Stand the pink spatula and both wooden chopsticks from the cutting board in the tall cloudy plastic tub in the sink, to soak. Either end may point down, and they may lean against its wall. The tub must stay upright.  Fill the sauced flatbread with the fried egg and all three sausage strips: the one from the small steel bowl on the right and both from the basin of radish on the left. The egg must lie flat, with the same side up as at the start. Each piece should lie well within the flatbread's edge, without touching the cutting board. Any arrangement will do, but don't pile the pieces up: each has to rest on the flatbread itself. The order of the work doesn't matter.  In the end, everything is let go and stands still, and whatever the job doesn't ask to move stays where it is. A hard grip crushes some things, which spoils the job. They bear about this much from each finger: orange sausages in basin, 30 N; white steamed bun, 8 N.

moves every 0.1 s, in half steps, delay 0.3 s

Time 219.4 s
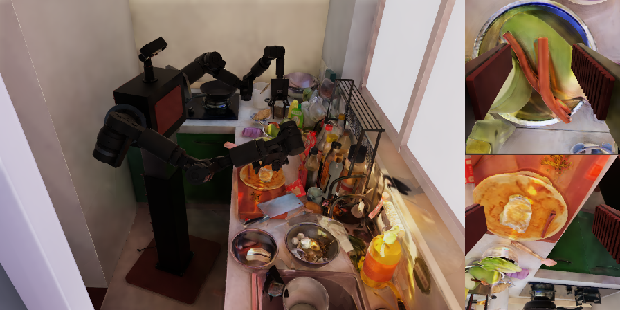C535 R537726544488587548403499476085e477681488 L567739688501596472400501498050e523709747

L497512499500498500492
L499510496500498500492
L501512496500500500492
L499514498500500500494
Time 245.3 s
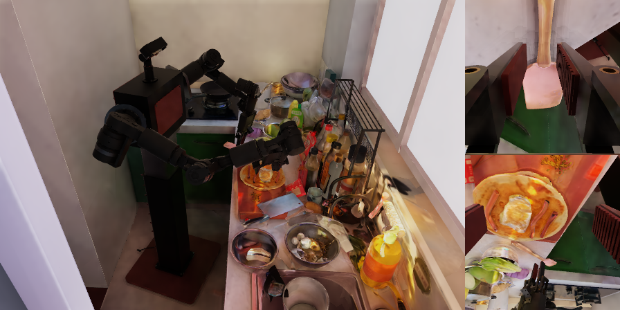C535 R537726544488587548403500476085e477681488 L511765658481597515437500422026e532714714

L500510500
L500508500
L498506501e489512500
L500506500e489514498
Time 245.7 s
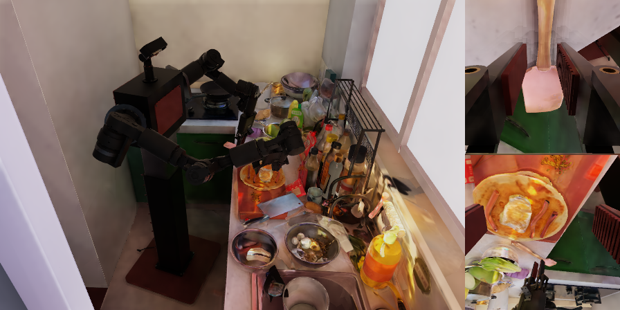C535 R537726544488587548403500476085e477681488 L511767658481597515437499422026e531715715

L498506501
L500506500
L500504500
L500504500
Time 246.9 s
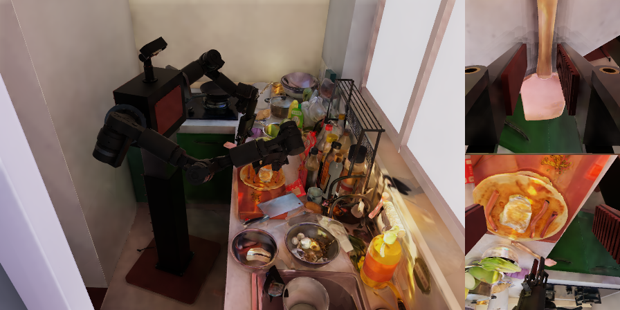C535 R537726544488587548403500476085e477681488 L511770658481597515437500422026e529717715

hold
hold
hold
hold
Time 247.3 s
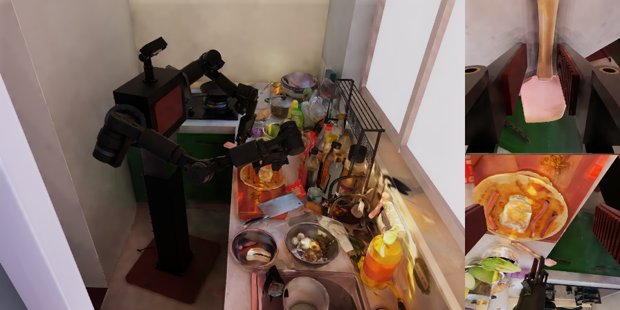C535 R537726544488587548403500476085e477681488 L511771658481597515437500422026e528719715

L496504499
L492508501
L494506500
L496504499499500498500
L496504499499500498492
L497502499500502500492
L496502499501502502484e496506495
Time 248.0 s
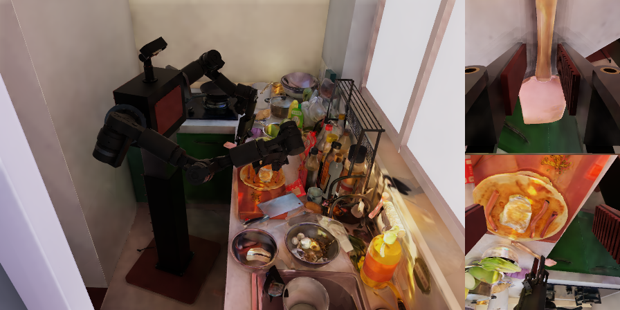C535 R537726544488587548403500476085e477681488 L511771658482597514437500422027e527719715

L497500497501502502488e495506493
L499496498500500500489
L500500500500500500489
L498500501500500500493
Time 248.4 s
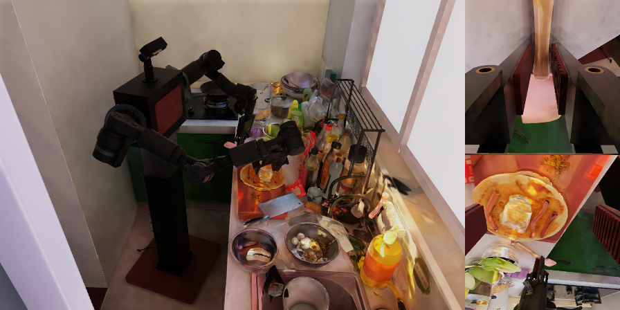C535 R537726544488587548403500476085e477681488 L510771658482597515437500423016e527719715

L500500500500500500493
L500488500500508500493
L500474500500516500490
L500468500500512500490
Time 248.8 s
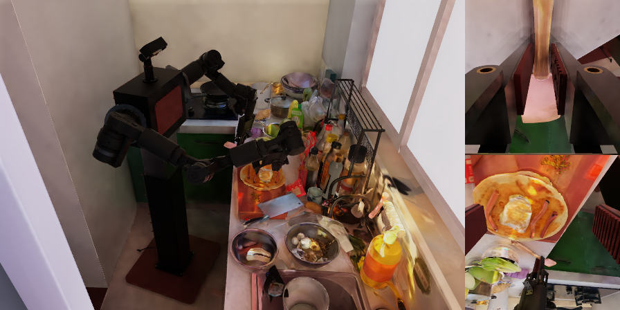C535 R537726544488587548403500476085e477681488 L510771658482597515437500423016e527719714

L501468497500508500490
L503460486500510500490
L504454475500514500490
L509444450497524499490
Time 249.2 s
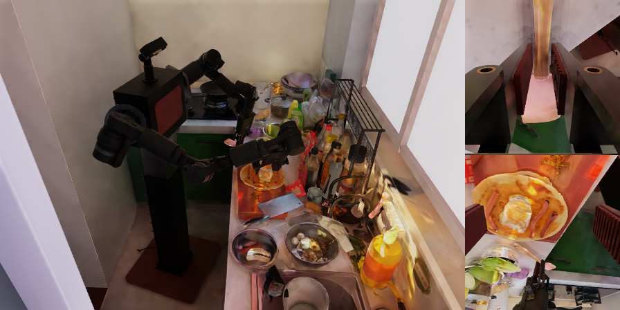C535 R537726544488587548403500476085e477681488 L510767659483597517431500428016e529718711

L513438429497530499490
L513434419499534498490
L513432414500536500490e531424397
L512436417500534500490e527416411
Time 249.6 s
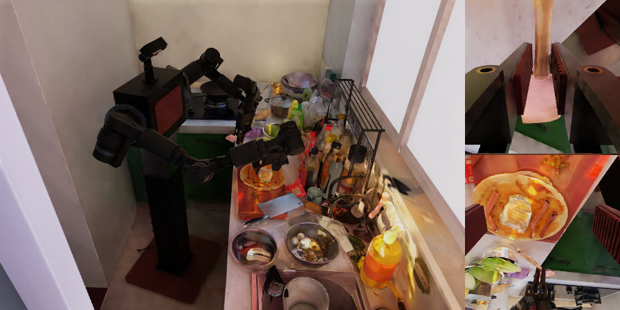C535 R537726544488587548403500476085e477681488 L511755650486597519420500440016e534711696

L517436419499532498490
L511454443499524498490
L505470462499514498490
L502486482500506500490e506472487
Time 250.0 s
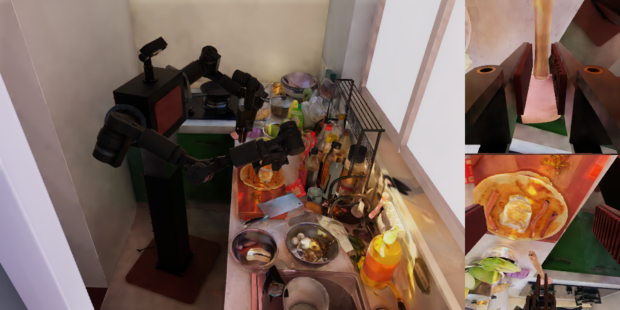C535 R537726544488587548403500476085e477681488 L514743635490597522408499461016e539700679

L500494494e507484502
L502498499
hold
hold
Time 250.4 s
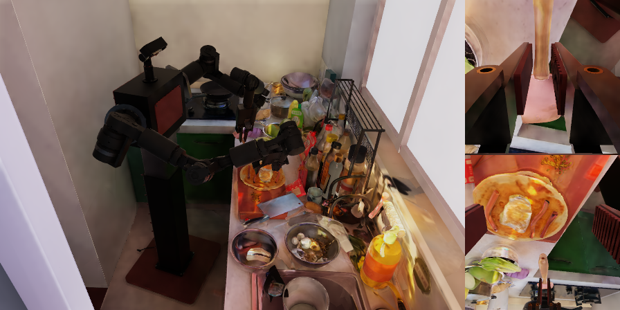C535 R537726544488587548403500476085e477681488 L514738628493597522405500470016e539692671

R497504522500498500500e501508515
R488512577502494499500e503526554
R472518640506492500500e500546600
R458516677509492501500e492554631
R447510681510492503500e482548638
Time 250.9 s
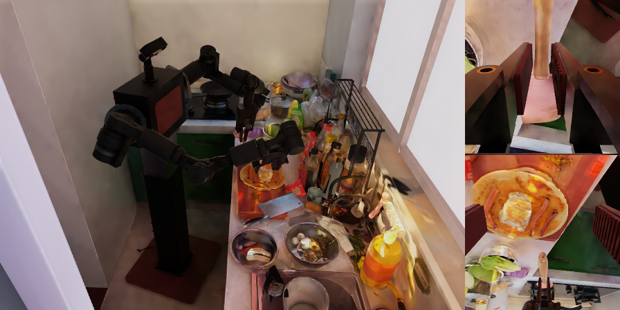C535 R537727548487587548403500475085e477682492 L514738628493597522405500470016e539692671

R448502655510494503500e476536622
R464500598508498504500e480522580
R482498545e489510534
R495500510
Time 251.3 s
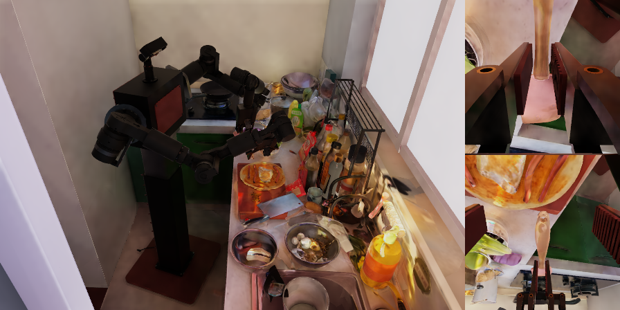C535 R527730585483583553405500470085e476691515 L514738628493597522405500470016e539692671

hold
hold
hold
L502486495
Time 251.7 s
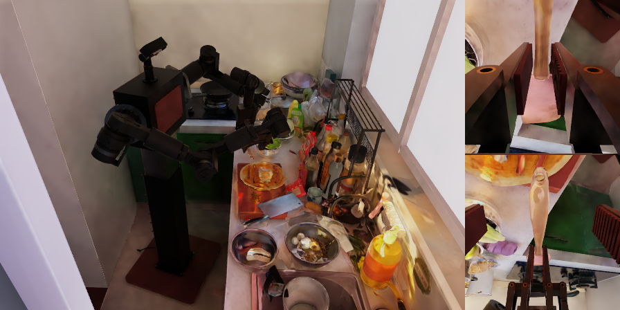C535 R525729591482582554405500470085e474693523 L514738628493597522405500470016e539691671

L503472486
L503468486
L502470489e510464492
L500474489e511462496
L504476492
L502482495
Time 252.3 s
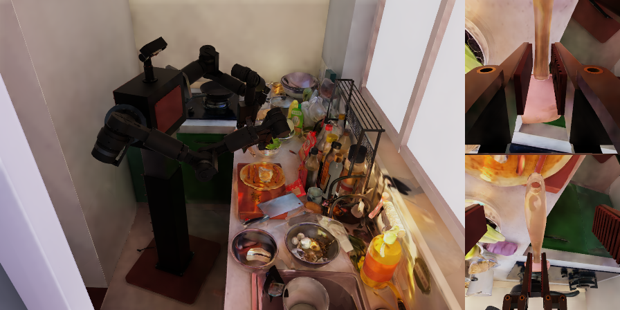C535 R525729591482582554405500470085e474693523 L514732626492597522404499471016e540687668

L501488496
L499494498
Le506490504
Le504490505
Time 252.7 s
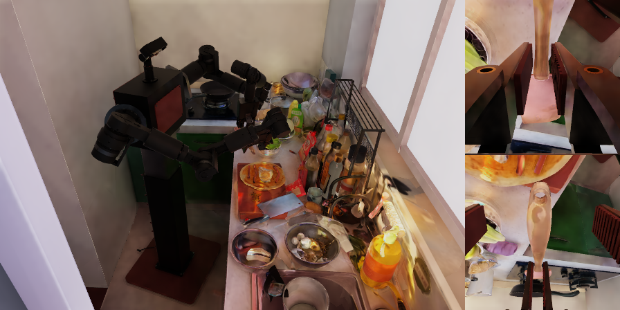C535 R525729591482582554405500470085e474693523 L515728625493597522404500471016e541682667

hold
hold
hold
R500500500500500500490
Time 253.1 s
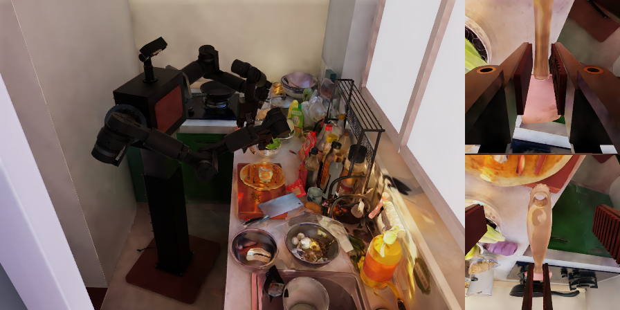C535 R525729591482582554405500470085e474693523 L515728624493597523404500470016e542681667

R500500500499500498490
R500500500500500500481
R500500500500500500481
R500500500500500500481
R500500500500500500481
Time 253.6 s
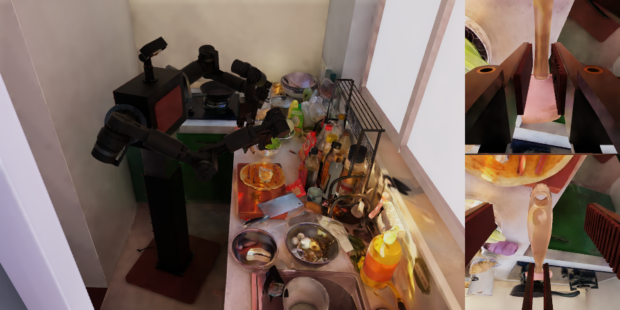C535 R525729591483582554405500470069e474694523 L515728624493597523404500470016e542681667

R500500500500500500481
R500500500500500500481
R500500500500500500481
R500500500500500500482
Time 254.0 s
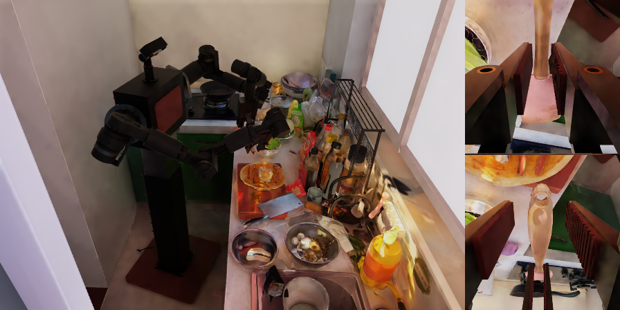C535 R525729591483582554405500470040e474694523 L515728624493597523404500470016e542681667

R500500500500500500485
R500500500500500500490
R500500500500500500490
R500500500500500500490
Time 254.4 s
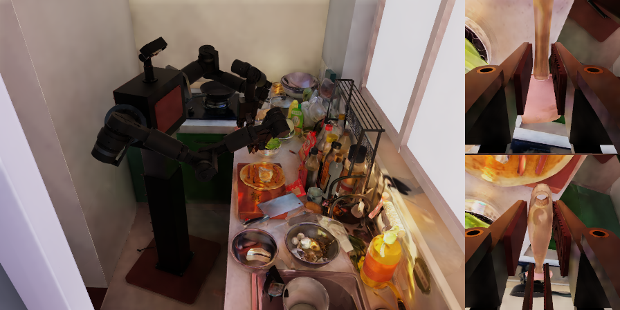C535 R525729591483582554405500470022e474694523 L515728624493597523404500470016e542681667

hold
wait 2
L500498500500500500540
L500496500500500500540
L501478502500500500540
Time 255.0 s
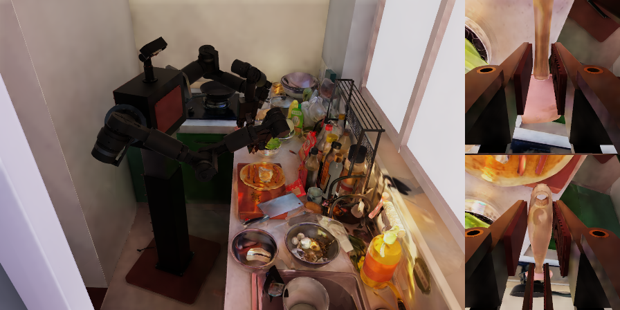C535 R525729591483582554405500470022e474694523 L515728624493597523404500470016e542681667

L501462502500500500540
L504444516500500500530e513452506
L507432530500500500520e519442517
L511432543499500498507
